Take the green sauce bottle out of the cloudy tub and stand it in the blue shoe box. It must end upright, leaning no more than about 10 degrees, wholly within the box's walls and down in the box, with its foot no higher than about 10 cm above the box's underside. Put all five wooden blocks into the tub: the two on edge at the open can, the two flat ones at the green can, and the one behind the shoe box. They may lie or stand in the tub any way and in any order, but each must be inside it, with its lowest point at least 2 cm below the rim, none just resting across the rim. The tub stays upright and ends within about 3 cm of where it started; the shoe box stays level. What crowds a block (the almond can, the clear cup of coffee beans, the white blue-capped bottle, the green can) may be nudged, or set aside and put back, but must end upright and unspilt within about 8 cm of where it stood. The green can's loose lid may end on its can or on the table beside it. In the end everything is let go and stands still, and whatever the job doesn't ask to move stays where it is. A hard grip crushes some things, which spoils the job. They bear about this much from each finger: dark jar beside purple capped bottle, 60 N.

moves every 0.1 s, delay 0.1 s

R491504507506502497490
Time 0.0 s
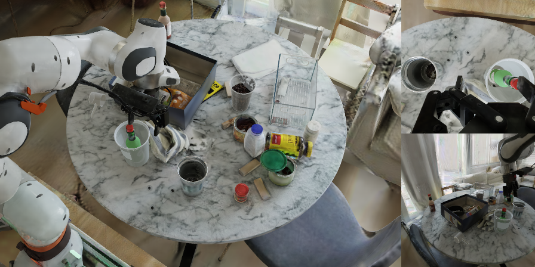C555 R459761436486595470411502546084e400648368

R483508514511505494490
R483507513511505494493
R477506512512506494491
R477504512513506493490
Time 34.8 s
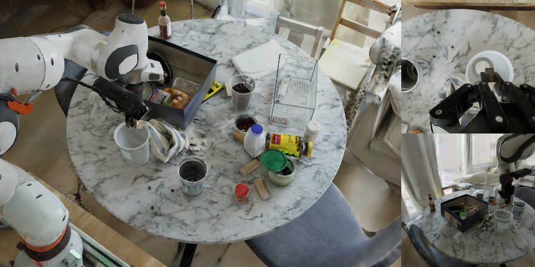C555 R448762443488597477416503555014e395647366

R484501501500500504490
R486498503501500504490
R486498504501500504490
R486497504501499504490
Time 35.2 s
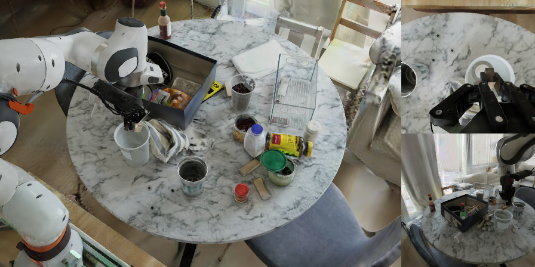C555 R447763442487597477417502555014e395647366

R488497503501499503490
R491497501
R495497499
R498497498
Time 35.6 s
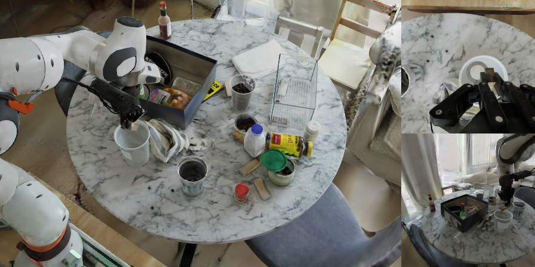C555 R444763443485596478417499555014e395647366

R500497498
R500498499
R501498499
hold
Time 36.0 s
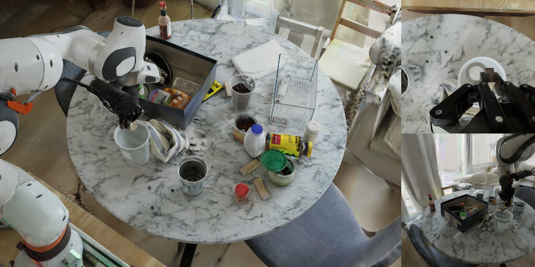C555 R444762443485596478416499554014e395647366

hold
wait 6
R502506502
R504512505
R503525505
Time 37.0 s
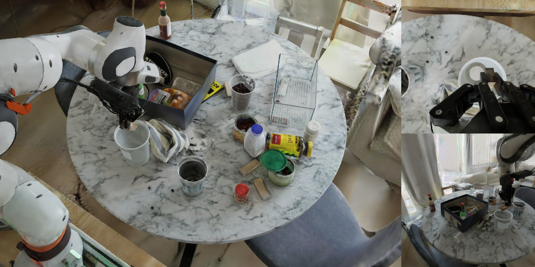C555 R444762443484596478416499555014e395647366

R503538505
R503549505
R503555504
R503555504
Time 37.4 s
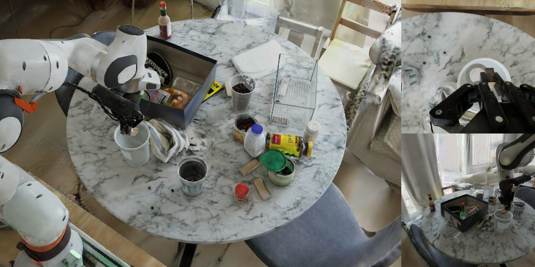C555 R443771442484596477416499555014e397648369

R503552504
R503545505
R503539505
R504532505
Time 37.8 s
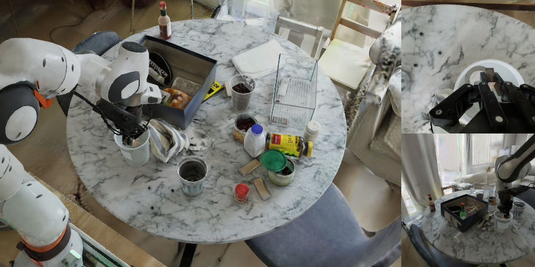C555 R443786442483596477416498555014e402649376

R504528505
R504520505
R504513505
R505508505
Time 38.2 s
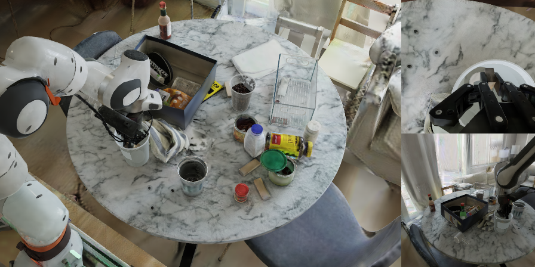C555 R442791442483596477416498555014e405649379

R505506505
R505505505
R505505505
R504505504
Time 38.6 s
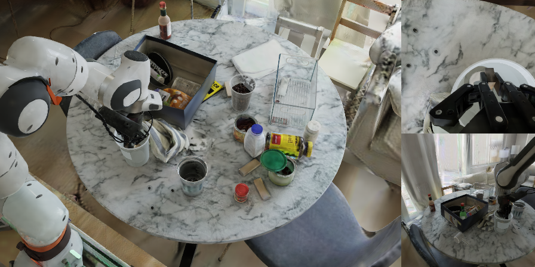C555 R443791442483596478416498555014e405650380

R503504502
R502503501
hold
hold
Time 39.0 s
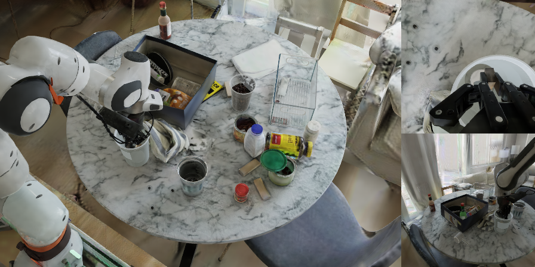C555 R444793443484596478416499554014e406650381

hold
hold
hold
hold
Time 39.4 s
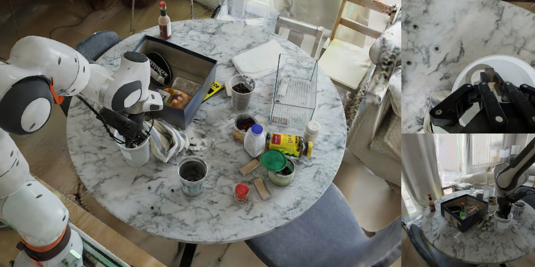C555 R444793443485596478416499555014e406650381

hold
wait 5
R499499500499500500514
R499500500499500500506
R499500500499500500506
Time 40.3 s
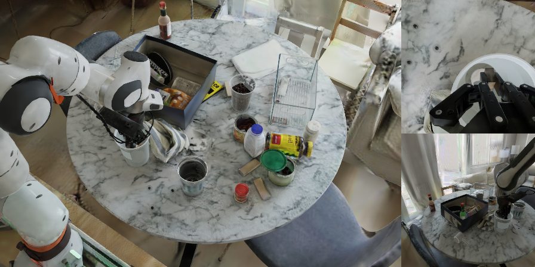C555 R444793443485596478416499555022e406650381

R499500499
hold
hold
hold
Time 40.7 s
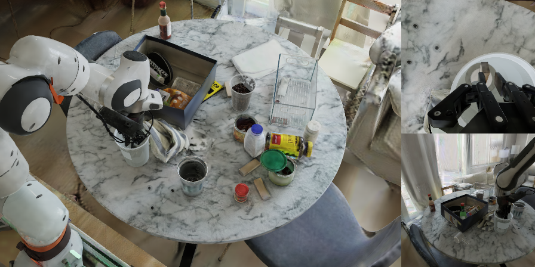C555 R444793443485596478416500555020e406650381

hold
hold
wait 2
R500486500
R500473500
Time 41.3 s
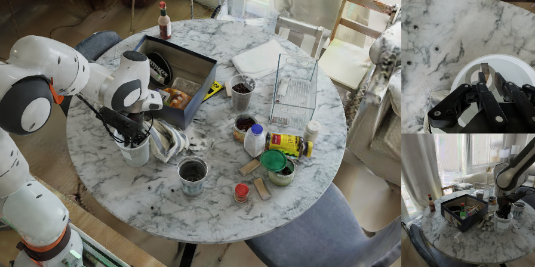C555 R444792443485596477416500555020e405650380

R507455499502499500500
R513441497504497499500
R534445487510492499500
R554453476514488498500
